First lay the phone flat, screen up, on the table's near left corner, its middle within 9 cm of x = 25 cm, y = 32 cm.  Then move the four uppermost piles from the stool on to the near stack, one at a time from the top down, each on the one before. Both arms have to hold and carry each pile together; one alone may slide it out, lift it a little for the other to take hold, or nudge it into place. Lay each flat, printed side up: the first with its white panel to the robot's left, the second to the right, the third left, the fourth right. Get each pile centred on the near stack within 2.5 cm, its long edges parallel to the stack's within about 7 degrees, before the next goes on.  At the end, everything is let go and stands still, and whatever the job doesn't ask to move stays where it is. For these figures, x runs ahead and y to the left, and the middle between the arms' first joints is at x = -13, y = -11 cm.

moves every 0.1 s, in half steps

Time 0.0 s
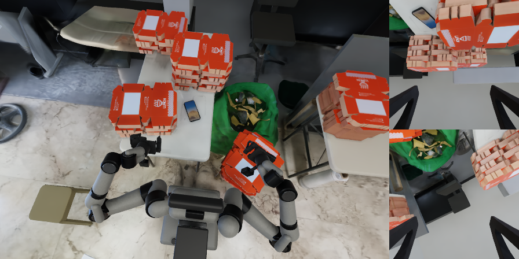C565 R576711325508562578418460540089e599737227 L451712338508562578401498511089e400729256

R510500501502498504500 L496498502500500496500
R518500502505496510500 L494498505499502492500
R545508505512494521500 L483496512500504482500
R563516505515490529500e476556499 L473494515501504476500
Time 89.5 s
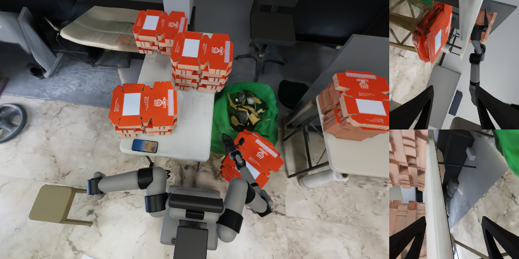C565 R558814380468531589527594477069e592760261 L467810312593520531509406534052e400715280

R527528487494510497500 L554522478497504494500
R529524487496510496500 L550520480499504494500
R535522486496514496500 L558528482502504496500
R538528482494514497500 L572534480501504494500
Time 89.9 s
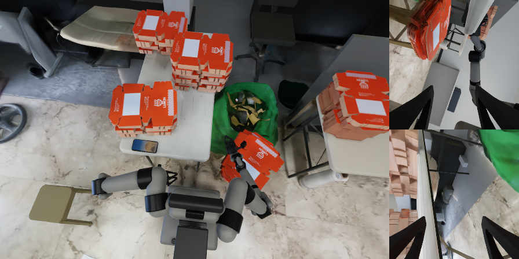C565 R563819378475535590527592472069e591761259 L478814309595517528507406533052e401723280

R525522485494510499500 L548524483
R527518487496510498500 L547526485502502498500
R534522484496514498500 L555532486504502500500
R538528480494516499500 L572536482502504496500
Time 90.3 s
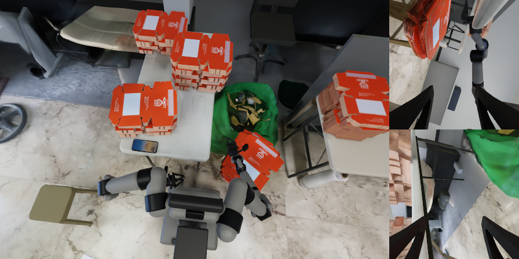C565 R568823375482538591526591467069e591762257 L489819307595514527505405532052e403732280

R524522483494510501500 L549524487e512552485
R527518485494510501500 L546524493502502498500e514550480
R534520482494514499500 L559526484502502498500
R538526478492516499500 L578530475499504494500
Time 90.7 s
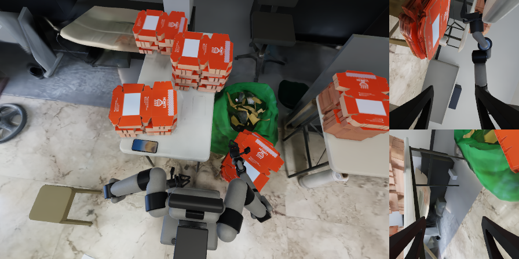C565 R574828371491542590524589461069e590763254 L501824305596511525503405529052e407743278

R524520481494510501500 L553520486
R526516483494510499500 L549518489502502498500
R534518482494514499500 L557524488
R536522478494516501500 L575526486502500498500
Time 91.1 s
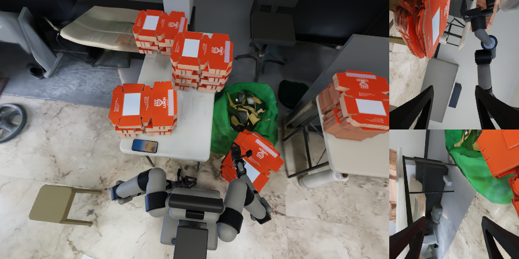C565 R579831368498545589521587456069e590763252 L512828303597509524502404528052e413752277

R524516483494510501500 L553514488
R524516481494510501500 L549518491502500498500
R534516478494514501500 L557526492504502500500e538548480
R537520474492516501500 L577526488e550556474
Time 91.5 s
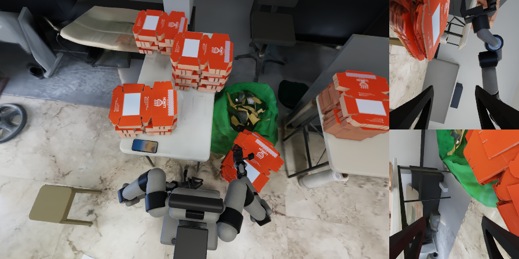C565 R584834364505549587517586451069e590764251 L523832303597508524502403526052e419760274

R522514481494512501500 L557514486
R521510486496510500500 L547514485500500500500
R523510485496510502500 L541520487
R522512483496510502500 L547516489
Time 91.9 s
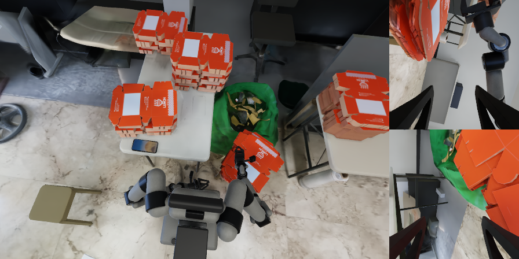C565 R588837362510551585513584448069e589764249 L532834301597507523501403525052e426766273

R518510484496510500500 L541510491
R517508486496508500500 L531510493502500500500
R513504491496506500500 L525510493
R513504493 L521510492
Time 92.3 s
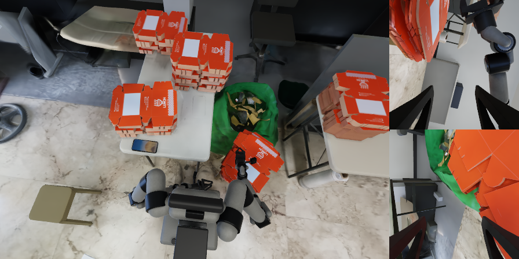C565 R590838359513553584511583445069e589764248 L538836300597507523501403524052e430769272

R511504495498504500500 L517508494
R511504493498506502500 L515508494
R511504493498506502500 L516508496
R509506493 L516508496
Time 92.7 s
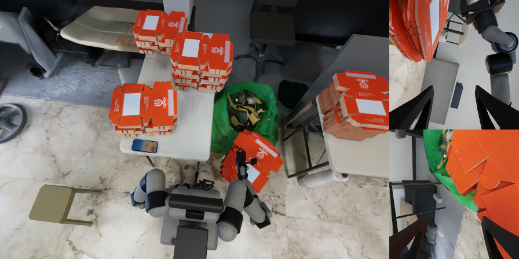C565 R591838359515554583509583444069e589764248 L541836300597506523500403524052e432770272

R509504493 L513508495
R508502495 L510506495
R506502497 L504506498
R504500500 L502506498
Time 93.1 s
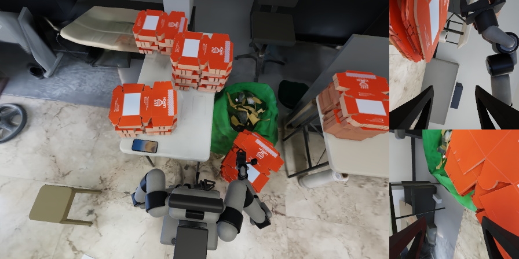C565 R592839358515554583509582444069e589764247 L542837299597506523500403524052e433771272

R504500500 L502504498
R504500500 L502504498
R504500500 L502504498
L502504498
hold
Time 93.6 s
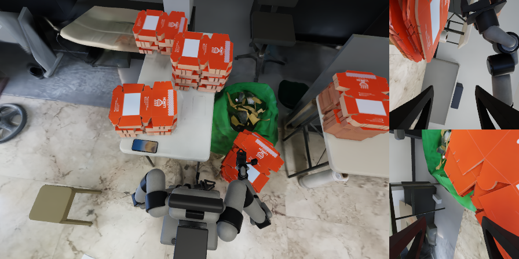C565 R592839358515555582509582444069e589764248 L542837299597507523501403525052e434771271

hold
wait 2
R505516526500502500500
R509532549498504500500
R502522552
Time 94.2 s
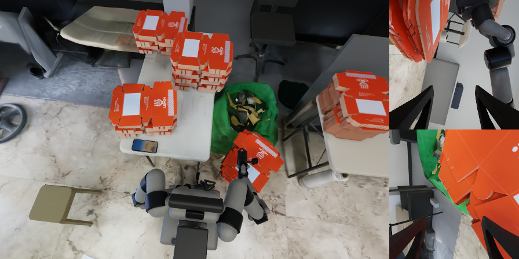C565 R595844362518557580507581441069e587766254 L542837299597507523501403525052e434771271

R495516561
R499528564502498502500
R497524551
R490516553
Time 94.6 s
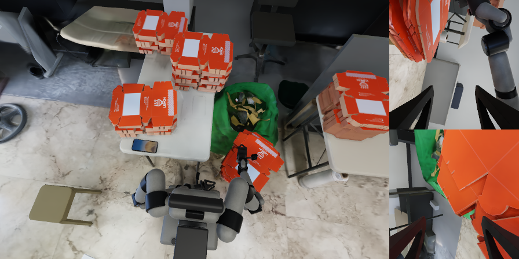C565 R597849371518557580506581442069e582768265 L542837299597507523501403525052e434771271

R492520551502498500500
R493520547
R488512540
R489510525
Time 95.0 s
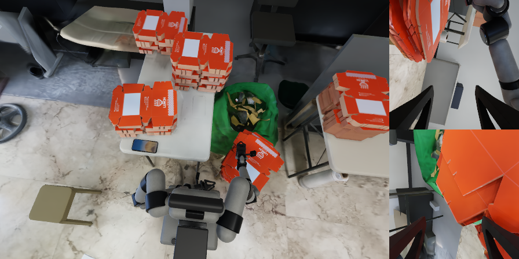C565 R597854378518557580506581442069e577767276 L542837299597507523501403525052e434771271

R489512511
R492510503
R496506500
R496504502
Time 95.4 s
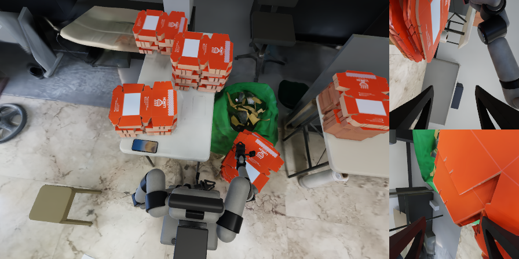C565 R597856378518556581506581442069e576767278 L542837299597507523501403525052e434771271

R494508501
R494510497
R493512491
R493516487
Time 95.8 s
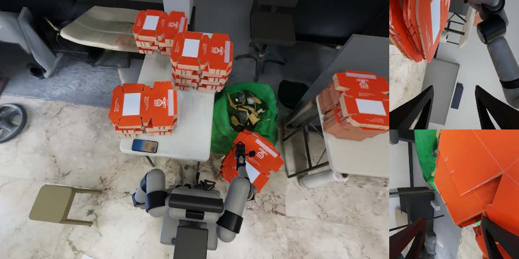C565 R597856378518555582506582443069e575767279 L542837299597507523501403525052e434771271

R493516487
R495516487
R493516487
R495516487
R495516487
R495516487
R493516487
R495516487
R495516487
R496518484492500503500
R498520480490500503500
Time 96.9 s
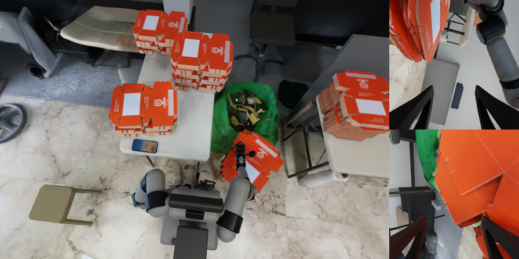C565 R597856378518554582506583444069e575767279 L542837299597507523501403525052e434771271

R495528472488500503500
R490536465488500503500
R489544457486500504500
R489550451484502504500
R483550439484502504500
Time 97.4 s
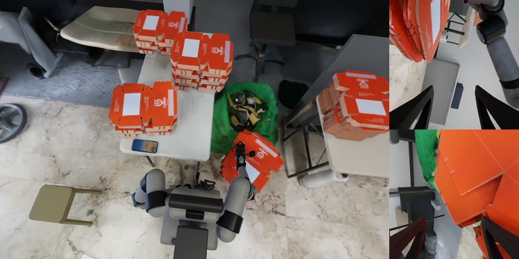C565 R597856378518555582506582443069e576768278 L542837299597507523501403525052e434771271

R478548428484502504500
R471548423485500506500
R471548421484498504500
R469548421484498504500
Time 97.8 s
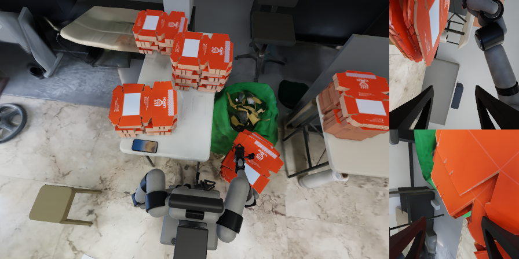C565 R594856373518555582506582443068e577769270 L542837299597507523501403525052e434771271

R467548421484500504500
R467546423485500506500
R465546423485500506500
R465546423485500506500
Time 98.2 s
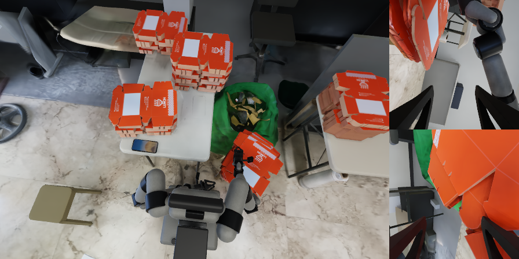C565 R592856367519555581505582443068e578771263 L542837299597507523501403525052e434771271

R463546424485498506500
R463546424484498504500
R463546424486500504500e489512453
R463546424487498505500e489512453
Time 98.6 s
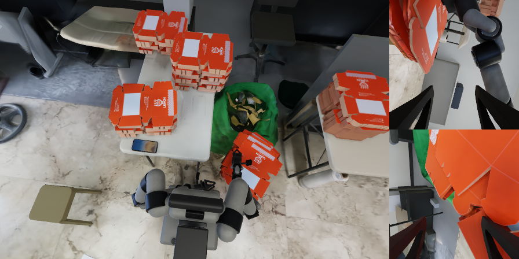C565 R588856361519554582505583444068e579771257 L542837299597507523501403525052e434771271

R463546422485498506500
R463546422484498504500
R465544421484500504500
R465544421484498504500
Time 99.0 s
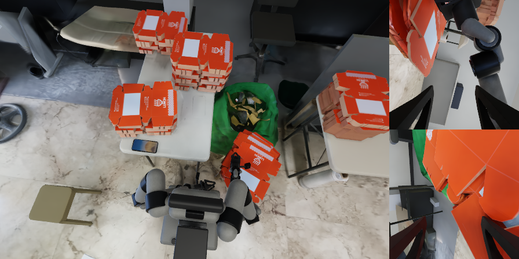C565 R586856356519555582505583444068e578772252 L542837299597507523501403525052e434771271

R465544423484498504500
R471538441486498504500
R477532458488498503500
R483522474492498503500
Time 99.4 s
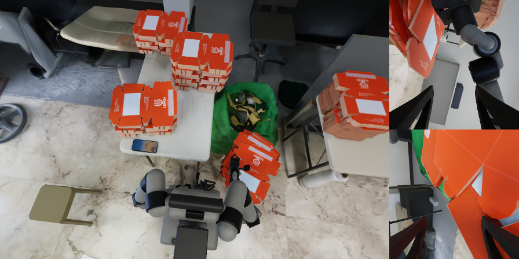C565 R584856352519555581505582444068e579772248 L542837299597507523501403524052e434771271

R486512483496496500500
R487486489
R489460495498498500500
R489454473
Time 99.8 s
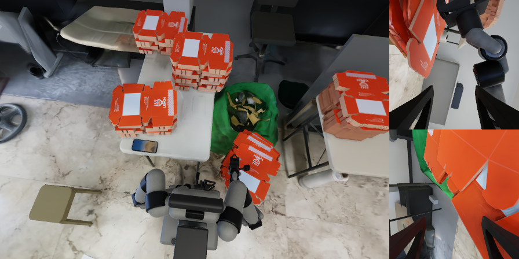C565 R582850351518555582505582444069e581770245 L542837299597507523501403524052e434771271

R490466449
R493488432
R495502450494500501500
R496496464
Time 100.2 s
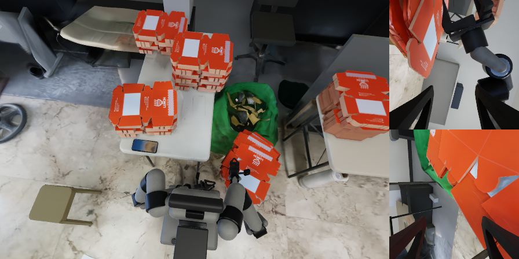C565 R580847342517556581505582443069e584767236 L542837299597507523501403524052e434771271

R497486474
R499488472
R497496470
R497496476e513486491
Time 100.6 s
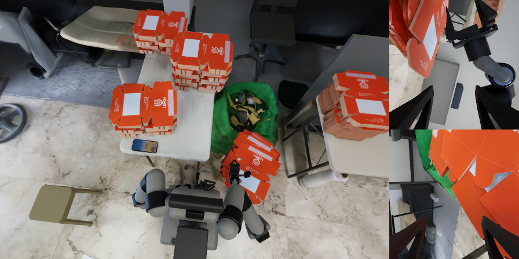C565 R580844337518555581505582443069e586764232 L542837299597507523501403524052e434771271

R498496482e513486495
R496496484
R490496485
R492496483
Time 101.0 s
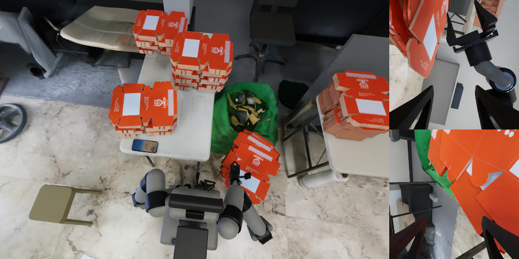C565 R579843334518556581505581442069e588762231 L542837299597507523501403524052e434771271

R495496489
R500496496
hold
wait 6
R498504500506496499500
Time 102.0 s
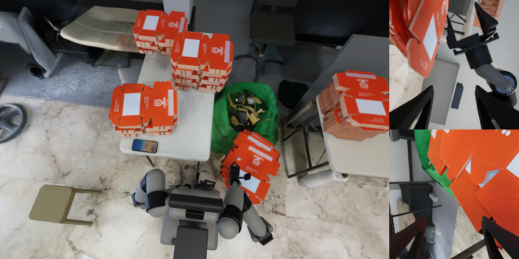C565 R579842334517555582505582443069e588762230 L542837299597507523501403524052e434771271

R496506498510494499500
R489518491518490498494
R482524484526484497494
R475528471528482501491
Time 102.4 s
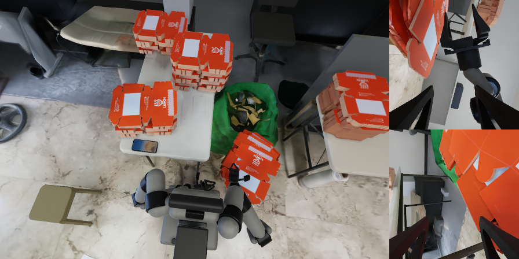C565 R577844332511541591510590458061e586763228 L542837299597507523501403524052e434771271

R470526463526482503495
R470526451527484505491
R469524439529484507494
R472520431525486509492
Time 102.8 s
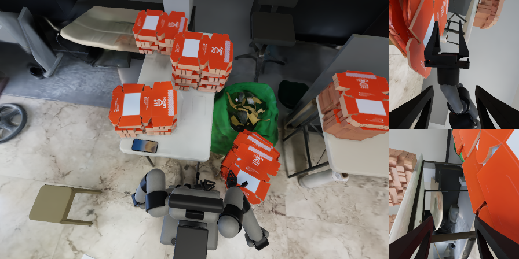C565 R571848322498521598510597479050e582764224 L542837299597507523501403524052e434771271

R474516428521488510495e497498490
R480510442517490508500e502496500
R481508440513490511500
R489500435515492510500
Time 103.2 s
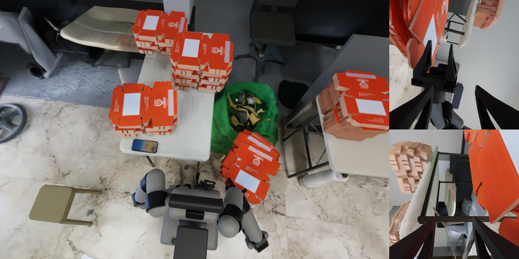C565 R568848310491506599505600494046e581764223 L542837299597507523501403524052e434771271

R488504425515494510500
R489506421511496511490
R494500426511496513490e500498498
R492498428513496513495e500500502
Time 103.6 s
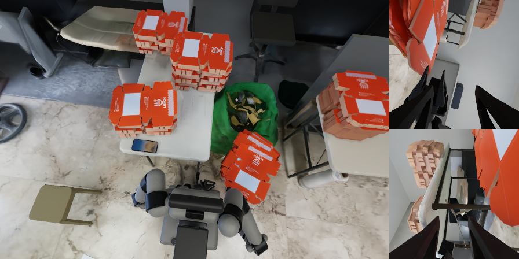C565 R567848294488495599497600505035e580763220 L542837299597507523501403524052e434771271

R496524448501510506500
R499544472492522501500
R491550491484528500500
R492558499477528496500
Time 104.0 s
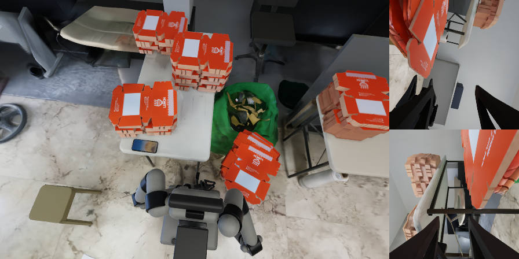C565 R568856289502501600499600499035e574766219 L542837299597507523501403524052e434771271

R494548499479520496500
R490536501484514500500
R495526525488518501500e481514512
R494518553494524503500
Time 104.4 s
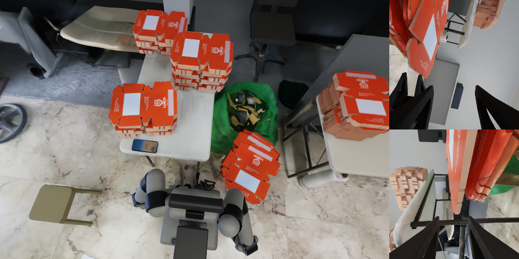C565 R569862291516510598500599490035e569769220 L542837299597507523501403524052e434771271

R494512575498526504500
R503512582500526502500
R502508554500516502500
R499508532500510502487e467516508
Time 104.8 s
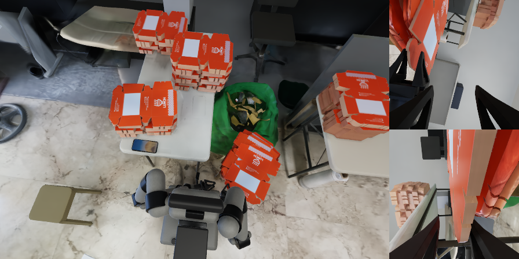C565 R570863304530508595498600492032e563774224 L542837299597507523501403524052e434771271

R504510518496508502487e470512501
R493508511500506502472 L504502498500502500500
R486504504502500502479 L507504493498504502500
R492496501510498497493 L523510485496510502500
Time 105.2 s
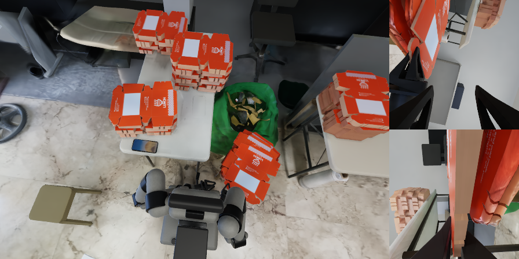C565 R571863305535507594498600493005e559776225 L543839298597508522502403525052e435772272

R498494498513498493500 L538512476494516503500
R498486496518492496500 L559510484500516504500
R498478502521486504500 L572506492505516506500
R503478506516486502496 L562502495504512504500
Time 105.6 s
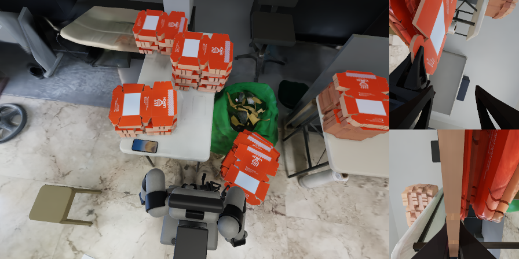C565 R570862302531499595497600502005e560776226 L554842295598512513508404525052e443775274

R520476496508476501496e533486490 L560494499508512501500
R533472486506464503496e557474486 L562496499512514503500
R543468471503458506496 L564494511516512502500e552510512
R542464465503462506496 L559492524518510502500e550508515
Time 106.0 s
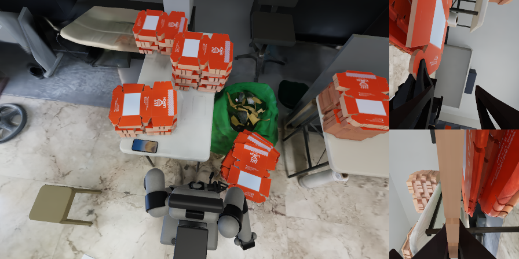C565 R577858297509498600491600503005e570771223 L565841296599513506512402515052e452777277

R524472483502476504496 L531498523510504503500
R515472492505484506496 L517504524509502505500
R511468495507486509496 L508510535513500507500
R517468492505484508496 L509506543515498504500
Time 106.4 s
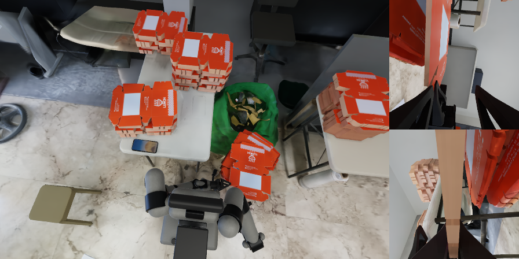C565 R579854293497497600486599502005e577767222 L569843300599516505515402509052e457777279

R519474492502488504496 L508500539512498503500
R514474498504490504496 L505502530510500503500
R506480501506494503496 L502502522506500503500
R506482503506496503496 L502500522506498501500
